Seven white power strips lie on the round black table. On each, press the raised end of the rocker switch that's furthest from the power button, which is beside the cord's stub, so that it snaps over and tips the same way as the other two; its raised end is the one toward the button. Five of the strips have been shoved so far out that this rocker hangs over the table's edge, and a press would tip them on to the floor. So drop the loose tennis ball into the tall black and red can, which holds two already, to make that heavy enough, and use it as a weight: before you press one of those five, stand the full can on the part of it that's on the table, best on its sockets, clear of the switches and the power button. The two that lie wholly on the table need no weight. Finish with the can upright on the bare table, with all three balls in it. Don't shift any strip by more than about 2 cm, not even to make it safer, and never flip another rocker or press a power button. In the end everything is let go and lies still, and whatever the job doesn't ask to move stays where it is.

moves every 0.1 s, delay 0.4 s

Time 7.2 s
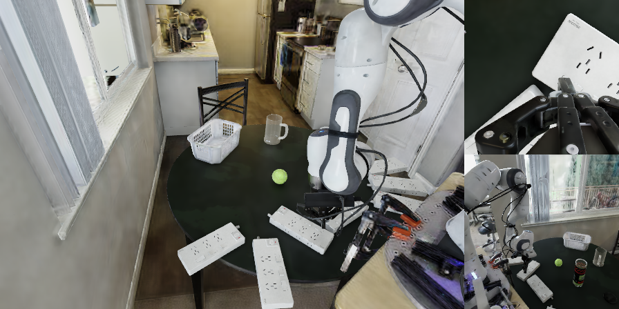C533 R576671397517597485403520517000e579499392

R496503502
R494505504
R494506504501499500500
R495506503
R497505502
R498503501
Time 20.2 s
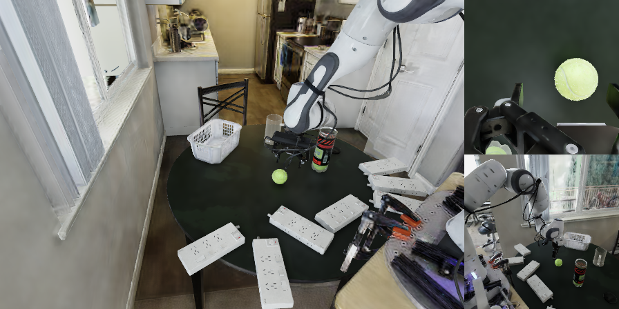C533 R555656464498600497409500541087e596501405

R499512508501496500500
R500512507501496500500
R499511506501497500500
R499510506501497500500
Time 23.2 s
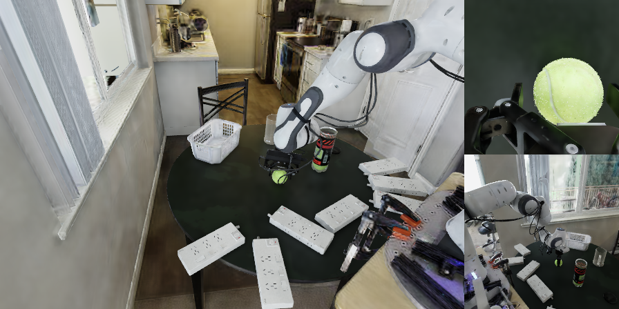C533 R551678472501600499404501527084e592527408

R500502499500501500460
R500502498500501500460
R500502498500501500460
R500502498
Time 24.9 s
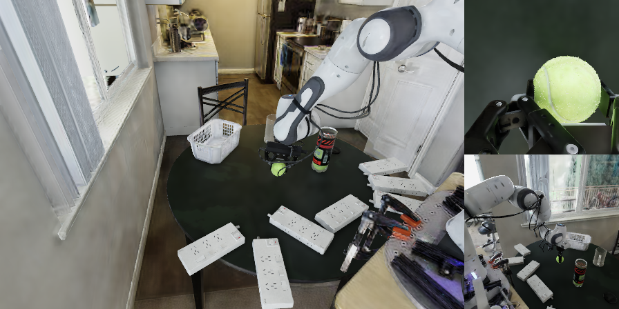C533 R549667476499600503403498524064e592518407

R527431493496484499490
R528429493496482499490
R537426498497479498490
R547424504497477498490
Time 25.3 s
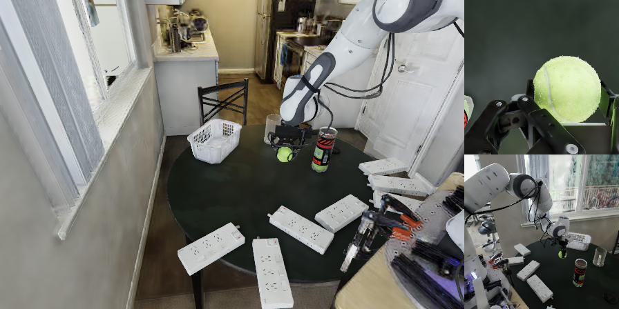C533 R555650479499600503401499512064e597504406

R539441500498483498490
R541454500498484498490
R541466500498483498490
R544471503498482498490
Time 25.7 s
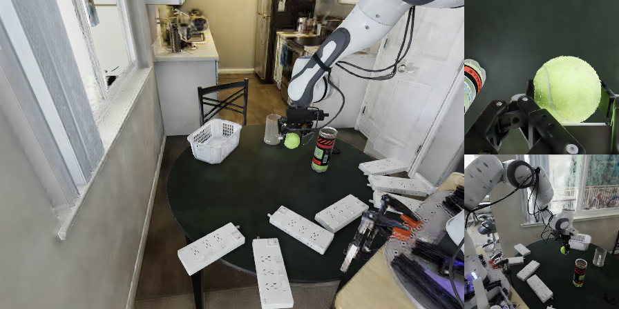C533 R562635482499600502400499497064e604492404

R534476501498486499490
R537479504498486499490
R539482505498486498490
R545483509498484498490
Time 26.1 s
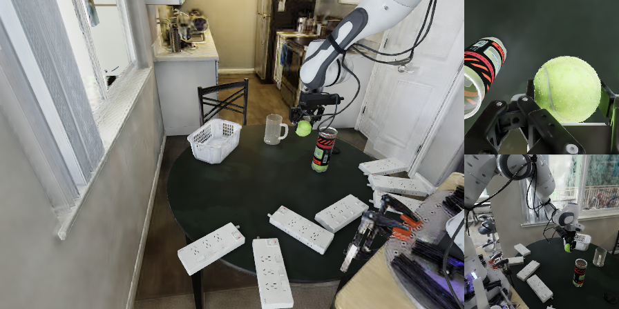C533 R572624486499600502402499482064e611484403

R536484506498488498490
R535484508498488499490
R532485509499488499490
R531486510499488498490
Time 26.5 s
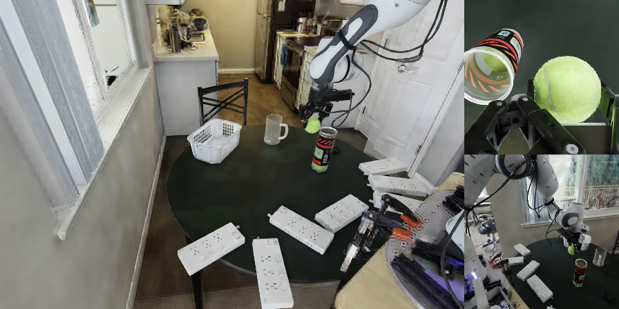C533 R582622490499600501404499471064e617483403

R529487510499489498490
R525488509498490498490
R517489507498493499490
R513493506498494499490
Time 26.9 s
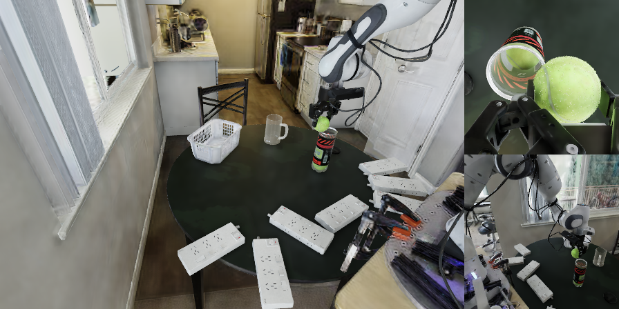C533 R594622493499600501408499461064e622483404

R511496505499494499490
R510498505499494499490
R511498505499494499490
R511498507499495499490
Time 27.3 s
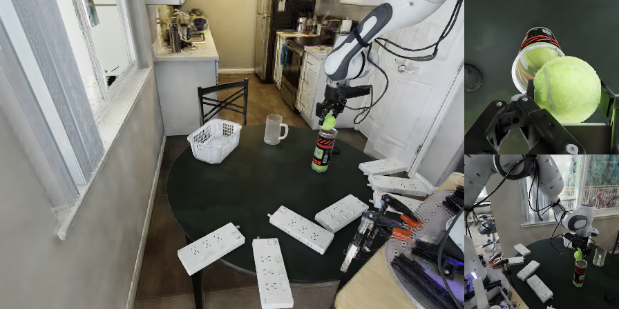C533 R599621495499600501410500457064e624483405

R511498507499495499490
R510497507499495499490
R508495506500496499490
R507493505500496499490
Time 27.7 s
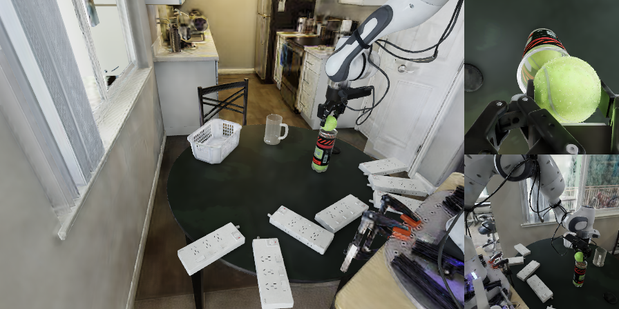C533 R601623495499600500411499454064e625484406

R506491505500497499490
R505491505500497499490
R505491504500497499490
R505491504500497499490
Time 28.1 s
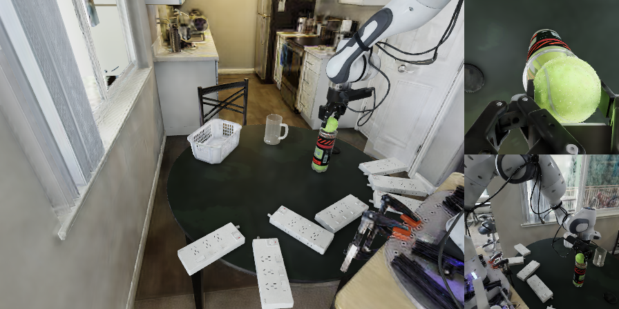C533 R602625496499600500412499453064e626486407

R505492503
R504493500
R502495499
R500497498
R499497497
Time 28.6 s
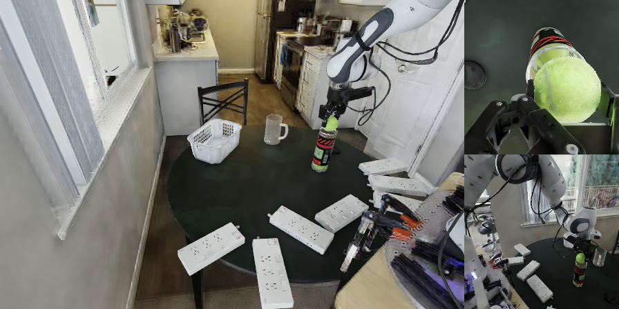C533 R603624497500600501413500451064e627486407

R499498497
R500498498
R501498498
R501498498
